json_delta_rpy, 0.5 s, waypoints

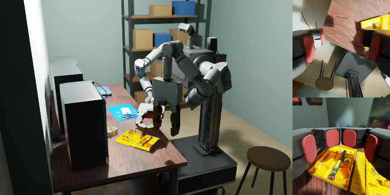R 440 300 96, 49 85 -18, 87 -49 1, 1. L 379 458 174, -1 -1 -100, 39 -92 1, 106. Camera 935 1680 852, -32 -88 -34, -94 34 0

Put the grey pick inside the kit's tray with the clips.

{"right": {"position": {"x": -20.1, "y": 37.7, "z": -9.2}, "rotation": {"roll": 3.3, "pitch": 10.0, "yaw": -2.9}, "grip": 0.00}, "left": {"position": {"x": 0.0, "y": 0.1, "z": 0.0}, "rotation": {"roll": 0.1, "pitch": 0.0, "yaw": 0.0}}}
